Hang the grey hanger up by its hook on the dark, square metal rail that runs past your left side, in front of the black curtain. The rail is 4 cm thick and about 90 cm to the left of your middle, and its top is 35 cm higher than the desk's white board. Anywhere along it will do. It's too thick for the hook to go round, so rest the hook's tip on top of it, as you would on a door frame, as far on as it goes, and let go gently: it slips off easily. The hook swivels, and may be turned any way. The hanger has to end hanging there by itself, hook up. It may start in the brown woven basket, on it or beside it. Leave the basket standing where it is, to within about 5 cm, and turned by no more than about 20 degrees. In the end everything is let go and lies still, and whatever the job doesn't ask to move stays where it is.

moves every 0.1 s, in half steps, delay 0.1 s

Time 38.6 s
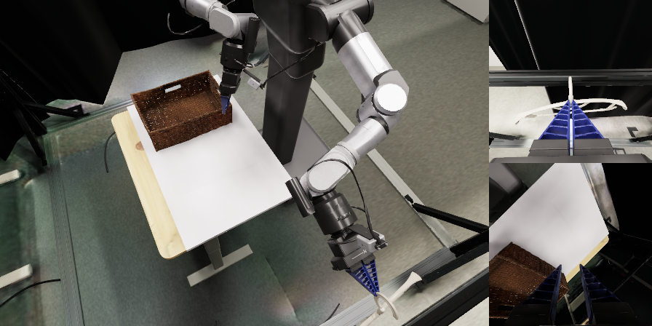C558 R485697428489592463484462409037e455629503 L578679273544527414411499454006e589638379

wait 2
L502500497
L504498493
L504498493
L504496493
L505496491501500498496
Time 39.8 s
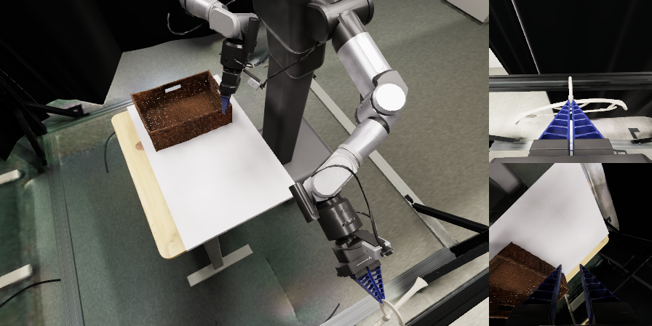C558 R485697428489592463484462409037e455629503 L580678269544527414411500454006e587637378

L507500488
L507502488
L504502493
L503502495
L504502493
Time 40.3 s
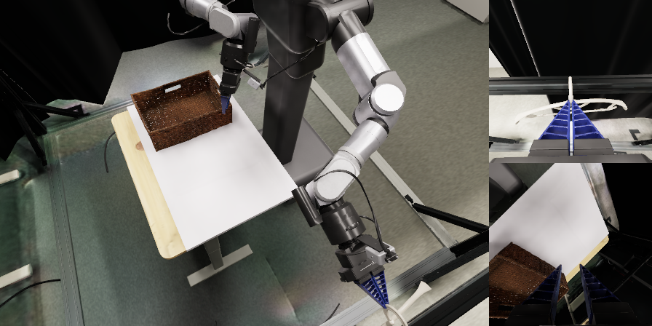C558 R485697428489592463484462409037e455629503 L581678267544527414411500454006e586638378

L505502491
L504502493
L504504493
L503502495
L500500500
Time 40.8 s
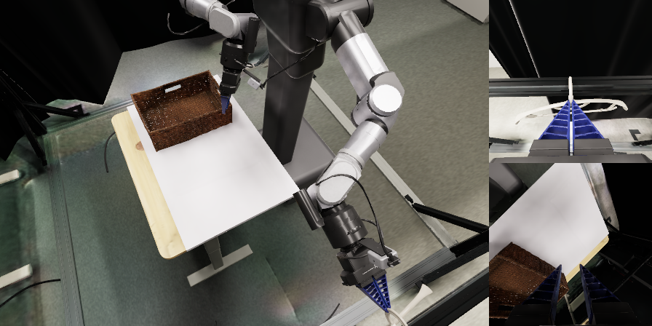C558 R485697428489592463484462409037e455629503 L582679265544527414411500454006e585638377

L500500500
hold
hold
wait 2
L500500500500500500536
L500500500500500500536
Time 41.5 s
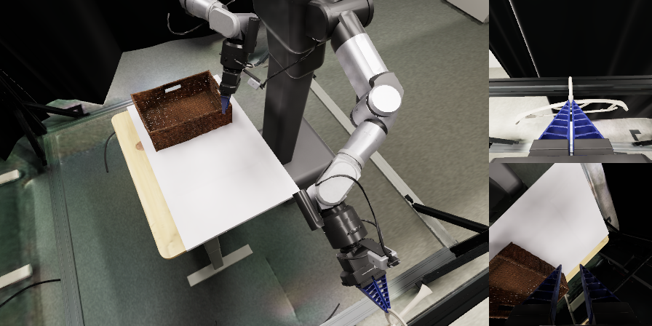C558 R485697428489592463484462409037e455629503 L582679265544527414411500454014e585638377

L500500500500500500526
L500500500500500500507
hold
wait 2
L490494522
L478488543
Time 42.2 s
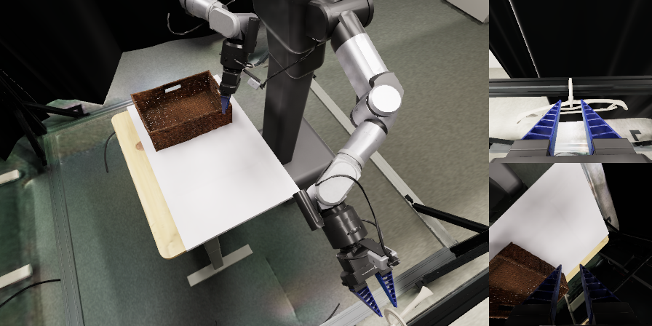C558 R485697428489592463484462409037e455629503 L582679267545526415411501454040e586638378

L465482556
L466482554
L470486548
L482490531
L485492526
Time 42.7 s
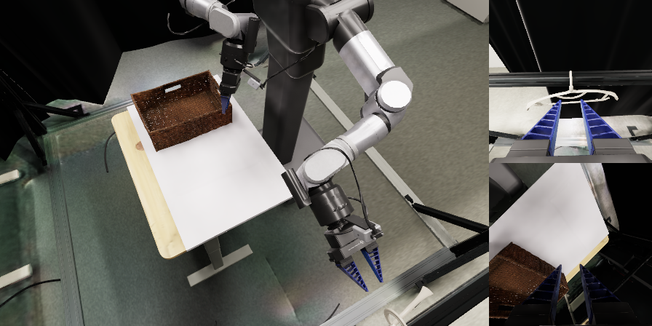C558 R485697428489592463484462409037e455629503 L575675278544527414411501454040e591636379

L488492525
L486494524
L489494519
L492494514
L493496512
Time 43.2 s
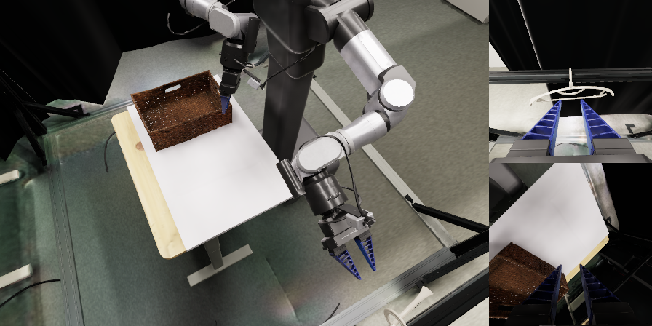C558 R485697428489592463484462409037e455629503 L572673284544527414411500454040e592635379

L493496512
L493496512
L496496511
L497498510
L497498505
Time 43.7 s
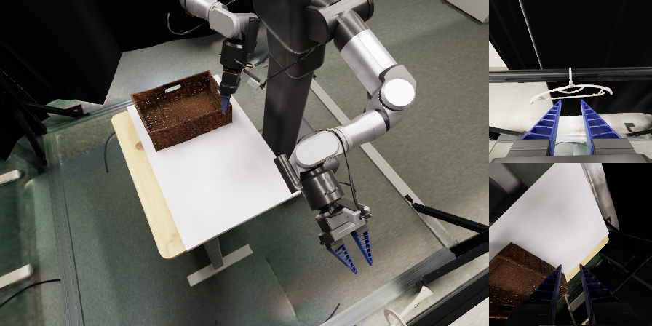C558 R485697428489592463484462409037e455629503 L571672286544526414411500454040e593635379

hold
hold
hold
hold
hold
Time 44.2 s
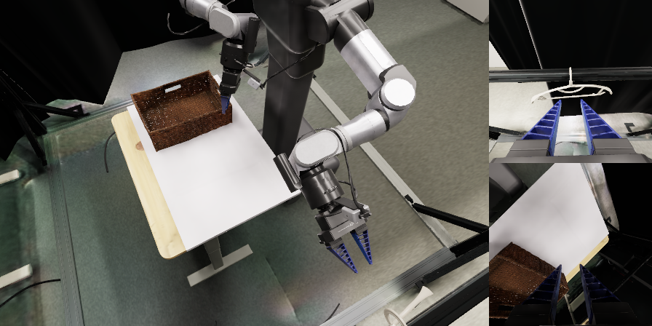C558 R485697428489592463484462409037e455629503 L571672286544527414411500454040e593635379

hold
hold
hold
hold
hold
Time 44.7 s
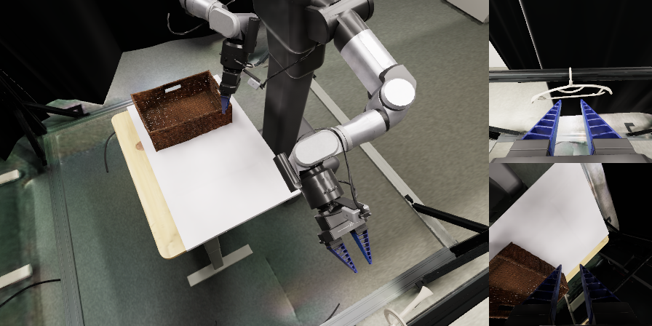C558 R485697428489592463484462409037e455629503 L571672286544527414411500454040e593635379

hold
hold
hold
hold
hold
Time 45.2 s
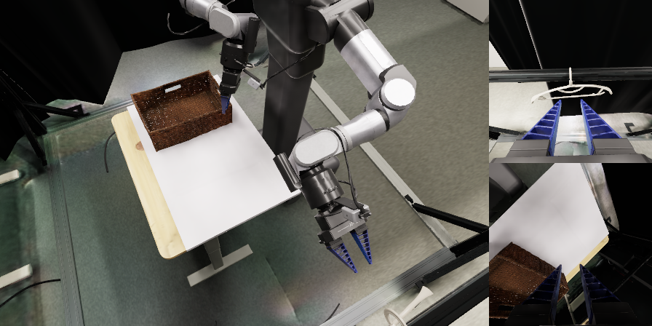C558 R485697428489592463484462409037e455629503 L571672286544527414411500454040e593635379

done
